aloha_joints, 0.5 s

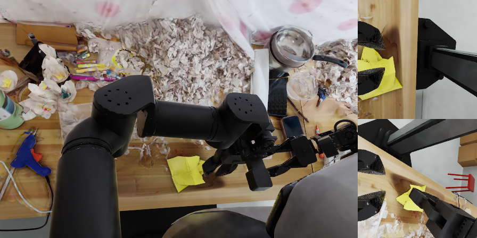R joints 25 -53 -1 -107 -8 -19 85, 184 -223 105, -28 74 -62, 94 35 0, 30. L joints -62 5 -99 -93 -11 3 -92, 167 -83 74, -40 18 -90, 4 98 18, 33. Camera 151 200 860, 23 -23 -95, -5 -97 22
[-1.078, 0.085, -1.721, -1.616, -0.184, 0.057, -1.605, 0.36, 0.436, -0.918, -0.024, -1.868, -0.141, -0.330, 1.486, 0.32]

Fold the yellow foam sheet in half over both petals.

[-1.203, 0.384, -1.715, -1.975, -0.117, 0.145, -1.566, 0.58, 0.438, -0.953, -0.005, -1.867, -0.156, -0.335, 1.455, 0.64]
